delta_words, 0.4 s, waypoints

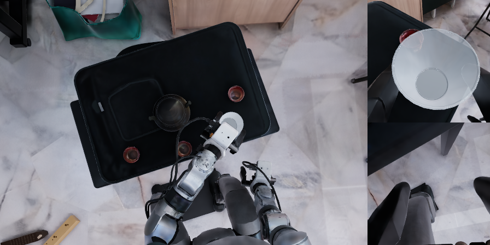R 249 1219 -34, 1 88 47, 99 4 -10, 69. L 134 947 106, 52 54 66, 80 -4 -59, 62. Camera 1748, 0 99 12, 100 0 0

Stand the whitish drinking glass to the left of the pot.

R right 0 L left 147 up 4 near 61 tipnear 1 ccw 19 tipright 1 close 12
